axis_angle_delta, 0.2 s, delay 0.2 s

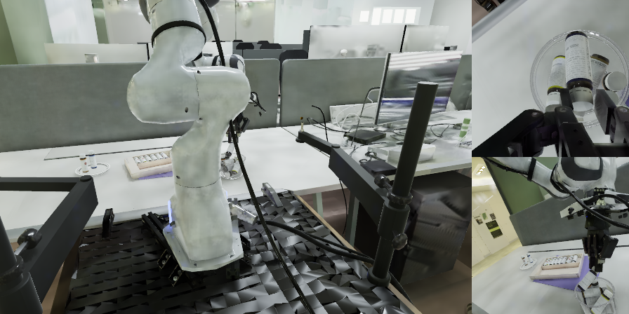R 452 -235 136, -46 17 -87, 60 78 -16, 21. Camera -618 106 525, 88 -29 -38, -31 -95 0

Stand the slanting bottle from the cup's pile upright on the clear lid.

position: -0.1 -0.3 0.7; rotation: -0.87 0.43 -0.25 2.2; gripper: 0.0
